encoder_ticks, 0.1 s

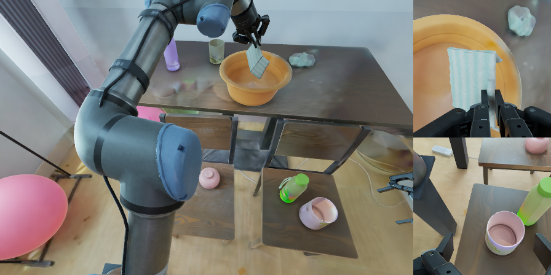R joints -126 -94 -113 -94 119 -139, 280 -510 324, -7 64 -76, 100 8 -2, 87. L joints -103 -131 -36 -75 68 -25, 787 -129 564, 34 -47 -82, -1 -87 49, 9. Camera 88 -4 914, 59 8 -81, 7 -100 -4
615,984,768,980,3397,468,87,875,554,1644,1193,2824,1767,9

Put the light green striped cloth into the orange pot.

615,984,768,980,3397,468,88,864,557,1571,1268,2825,1755,0
